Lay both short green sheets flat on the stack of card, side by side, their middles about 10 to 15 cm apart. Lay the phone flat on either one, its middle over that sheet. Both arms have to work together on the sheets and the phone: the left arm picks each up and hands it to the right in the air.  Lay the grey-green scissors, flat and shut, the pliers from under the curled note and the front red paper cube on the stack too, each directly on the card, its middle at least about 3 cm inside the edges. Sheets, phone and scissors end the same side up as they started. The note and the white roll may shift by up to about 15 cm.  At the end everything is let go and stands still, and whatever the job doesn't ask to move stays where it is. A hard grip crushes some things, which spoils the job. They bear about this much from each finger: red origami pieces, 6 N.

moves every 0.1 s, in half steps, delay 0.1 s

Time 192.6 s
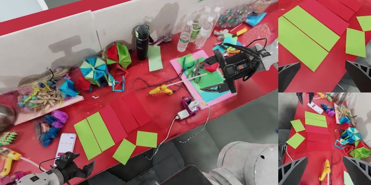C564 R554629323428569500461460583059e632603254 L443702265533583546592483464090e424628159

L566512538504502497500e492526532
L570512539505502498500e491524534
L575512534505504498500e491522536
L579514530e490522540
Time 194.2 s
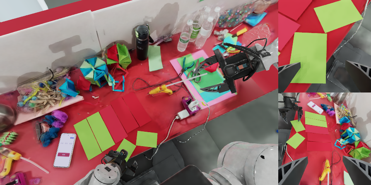C564 R554629323428569500461460583059e632603254 L486718266525589537587496451090e416637188

L506506489499506506500e495498518
L504502497e496498512
Le499500506
hold
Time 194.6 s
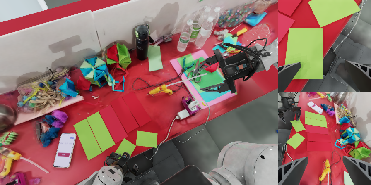C564 R554629323428569500461460583059e632603254 L487719263522591535585499448090e414636191

hold
hold
hold
hold
hold
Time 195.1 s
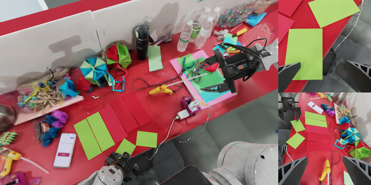C564 R554629323428569500461460583059e632603254 L487719264523591536585499448090e414636191

hold
hold
L498504499500500500460
L498508499502500501460
L499512497499500502460
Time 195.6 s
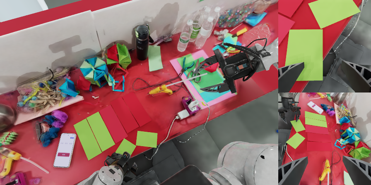C564 R554629323428569500461460583059e632603254 L487719264522590537585500448067e414636191

L500512496497500501472
L502510496500500500484e493494514
L500512496500502500494e492492516
L494510499
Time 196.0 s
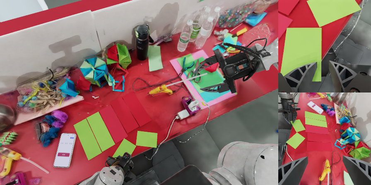C564 R554629323428569500461460583059e632603254 L487721264522590536585500448031e414636192

L495510502
L500508500
L500508500
L501510498
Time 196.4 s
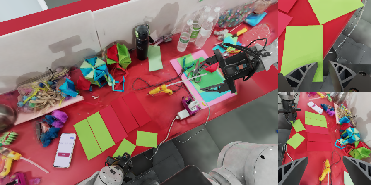C564 R554629323428569500461460583059e632603254 L487723264522591536585501447030e414636193

L501510498e495496513
L501506498e495496513
L500500500
hold
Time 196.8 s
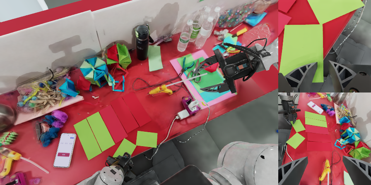C564 R554629323428569500461460583059e632603254 L487724264522590537585500447030e413636195

hold
hold
hold
L500500500500500500470
L500500500500500500470
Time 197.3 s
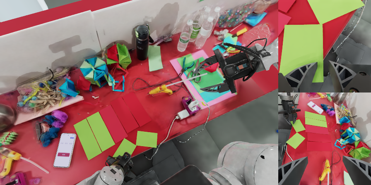C564 R554629323428569500461460583059e632603254 L487724264522590536585501447023e413636195

L501502498500500500483
L499502497500500500492
L501502498500500500492
L501502498500500500492
L494482508
L488462519
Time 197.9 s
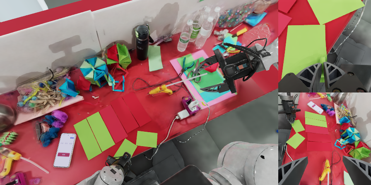C564 R554629323428569500461460583059e632603254 L487723264522591536585500447008e413635195

L477426540
L472402549
L479394554507502499492
L488396550510504498492e471452526
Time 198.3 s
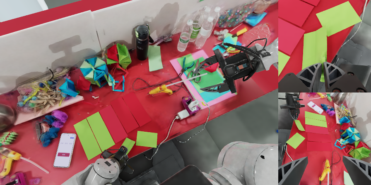C564 R554629323428569500461460583059e632603254 L484709270523591535585499447008e410631197

L512408551519512494492e473452531
L530416560529520492492
L541424555531522489492
L546426555531522489492
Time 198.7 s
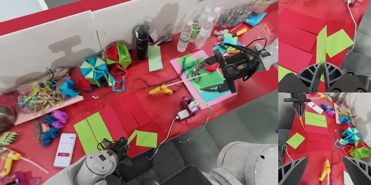C564 R554629323428569500461460583059e632603254 L488692280532584544579502438008e406624202

L546428551528522490492e491474531
L551426553529524488492e491474536
L548424554531524489492
L546428555531522489492
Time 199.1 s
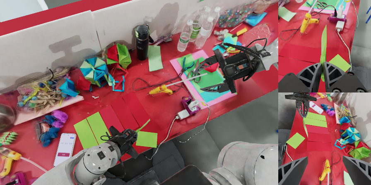C564 R554629323428569500461460583059e632603254 L499677290548570553568509428008e405620207

L548430552529522488492
L548430552528522490492
L548426554531522489492
L550424555531524489492
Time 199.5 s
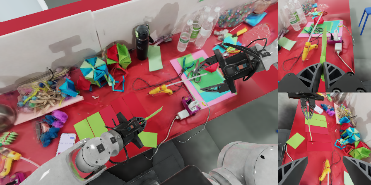C564 R554629323428569500461460583059e632603254 L509664300562554557557519420008e405619214

L548428554531524489492
L547426553531522489492
L548428552528522490492
L552424552529522488492
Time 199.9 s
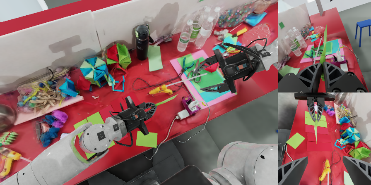C564 R554629323428569500461460583059e632603254 L519649310576536555546531417008e408619223

L548432538521516490492
L544442523511510497492
L546444508505504498492
L544444502
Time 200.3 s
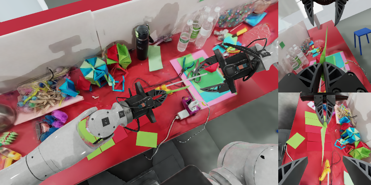C564 R554629323428569500461460583059e632603254 L528638317582526551539538417008e412618232

L538454497
L528462499
L513478500
L507488499
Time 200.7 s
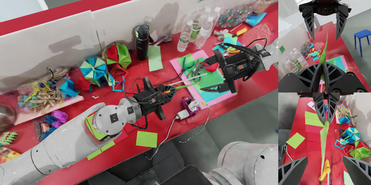C564 R554629323428569500461460583058e632603254 L534631317582525551539539417008e414617237

L502494501
L502494501
L502496501
L500496500
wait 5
R500500500500500500460
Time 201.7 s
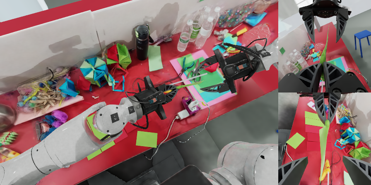C564 R554629323428569500461460583058e632603254 L535630317583525551539539417008e414617238

R500500500500500500460
R500500500500500500460
R500500500500500500474
R500500500500500500489
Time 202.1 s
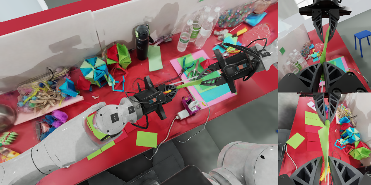C564 R554629323428569500461460583010e632603254 L535630317583525551539539417008e414617238

R500500500500500500492
R500500500500500500492
R500500500500500500492
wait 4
L500500500500500500522
L500500500500500500522
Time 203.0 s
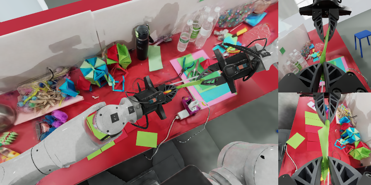C564 R554629323428569500461460583009e632603254 L535630317583525551539539417011e414617238

L500500500500500500516
hold
hold
hold
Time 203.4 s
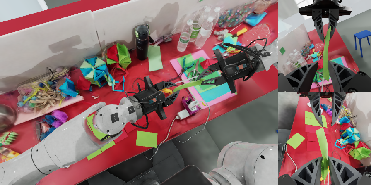C564 R554629323428569500461460583009e632603254 L535630317583525551539539417028e414617238

hold
L485486490
L470472480
L457464475
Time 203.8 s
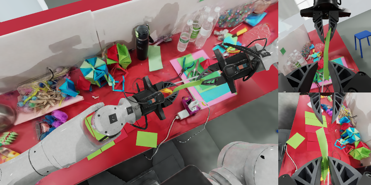C564 R554629323428569500461460583009e632603254 L533628316583524551539539417028e413616236

L453462473
L470478484
L488494496
hold
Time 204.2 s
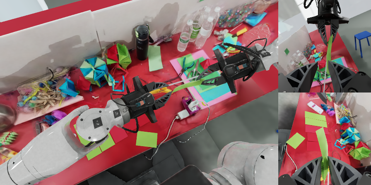C564 R554629323428569500461460583009e632603254 L526622312582524551540540417028e408613230

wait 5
R504502505501502498492e501500498
R515506519505508498492e499504493
R531514541513514497492e498512486
R547520558517520498492e499518479
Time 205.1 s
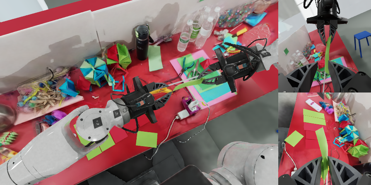C564 R556630326429570504463458583009e632604253 L526622312583525551539539417028e408613230

R563524569522526498492e498524474
R581530578525530495492e494528468
R596536579527532491492e493534465
R609542577530534491492e490540463
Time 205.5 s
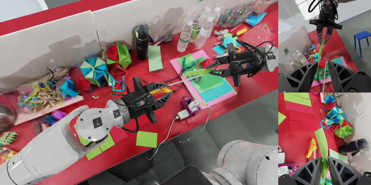C564 R570635341435570529476445580009e631609248 L526622312583525551539539417028e408613230

R619548571530534491492e484546460
R625556558526532489492e482550461
R623566546524530488492e476554463
R615576530523526487492e472558463
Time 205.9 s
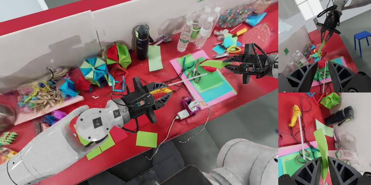C564 R595645356452566558487430570009e628618240 L526622312583525551539539417028e408613230

R604586516520522488492e467560465
R588594505515518488492e462560469
R566602494511514488492e460560473
R542606488510508489492e457558475
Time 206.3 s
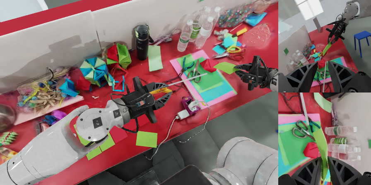C564 R615662359468561573488421561009e622629234 L526622312583525551539539417028e408613230

R521610482506504492492e454556481
R500610478503500495492e454552485
R480604478500496496492e455548488
R469598477499494497492e455542490
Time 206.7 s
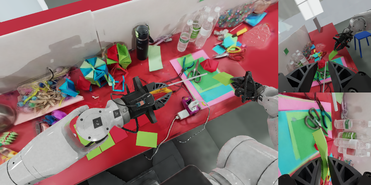C564 R619683356474559576482420557009e613640230 L526622312583525551539539417028e408613230

R459586479501492498492e459536492
R456574480500492500492e464530495
R458560485497492501492e470524498
R467542490497494501492e478518500
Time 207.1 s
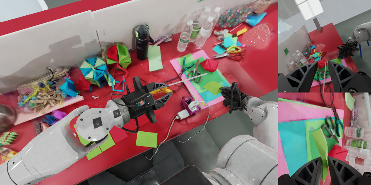C564 R611699352471560574477420556009e606647229 L526622312583525551539539417028e408613230

R479524493e485510499
R490512497e494504499
R496504498
hold
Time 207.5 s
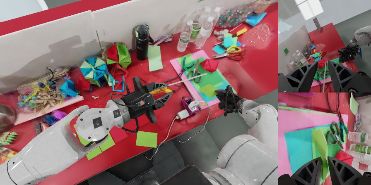C564 R608704351469560573476420556009e603649229 L526622312583525551539539417028e408613230

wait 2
R503528499e497504505
R504576493e491510513
R501590485e490512515
R499552488e494506508
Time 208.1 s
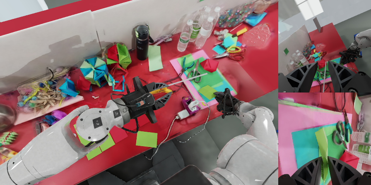C564 R609712350469560574476420555009e602650230 L526622312583525551539539417028e408613230

R499514497
hold
hold
hold
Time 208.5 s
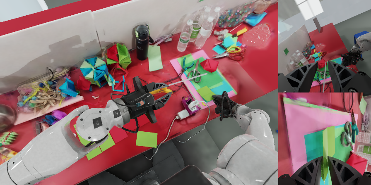C564 R608716349469560573476420556009e602650231 L526622312583525551539539417028e408613230

R500502500500500500517
R500502500500500500517
R500500500500500500513
hold
hold
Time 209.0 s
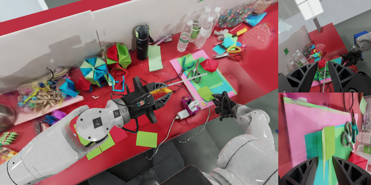C564 R608716349469560573477420556024e601650231 L526622312583525551539539417028e408613230

hold
hold
R503492490
R506484483
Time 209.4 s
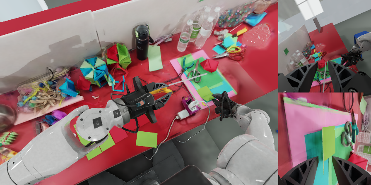C564 R608716349469560573476420556024e602650230 L526622312583525551539539417028e408613230

R517474468
R520464461
R519448463
R513432471e524460458
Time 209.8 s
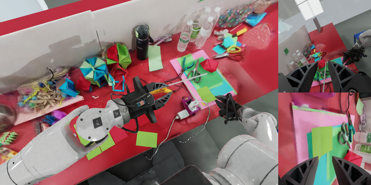C564 R610710343469560573477420556024e603647225 L526622312583525551539539417028e408613230

R487416477494494503534e535450467
R465412477486488506534
R446406483483484507521
R439412482478484507500
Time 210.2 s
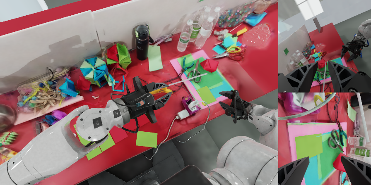C564 R606694338462564567478424560056e609638219 L526622312583525551539539417028e408613230

R434412484478482507500
R437416483481482506500
R437416483481484506500
R435414482478484507500
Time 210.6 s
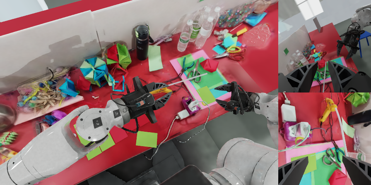C564 R592677334451570551475432569057e618627222 L526622312583525551539539417028e408613230

R432412483478482507500
R434412484480482508500
R434412484479482510500
R435414482479482510500
